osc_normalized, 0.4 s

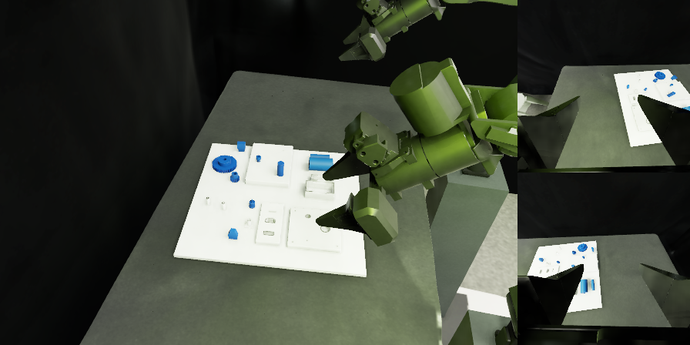R 360 -255 280, 77 -2 -63, -2 -100 0, 85. L 348 254 288, 78 1 -63, 2 -100 1, 86. Camera 346 694 693, 17 -74 -65, -97 -23 0

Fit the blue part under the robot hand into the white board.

[0.149, 0.045, -0.026, 0.000, 0.014, 0.046, -0.98, 0.000, 0.000, 0.000, 0.000, 0.000, 0.000, -1.00]
